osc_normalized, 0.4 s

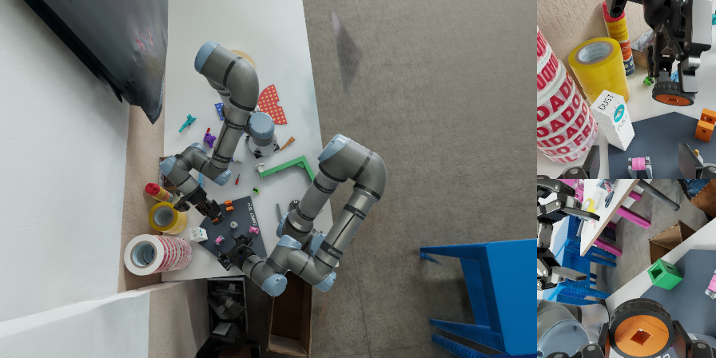R 347 13 213, -27 82 -50, 55 -29 -78, 56. L 353 124 251, 39 -68 -62, -91 -38 -16, 70. Camera 219 244 1429, -11 -24 -96, -91 42 0

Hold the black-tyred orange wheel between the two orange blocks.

[0.000, 0.000, 0.000, 0.000, 0.000, 0.000, 0.63, -0.042, -0.095, -0.006, 0.001, -0.065, -0.090, -0.60]
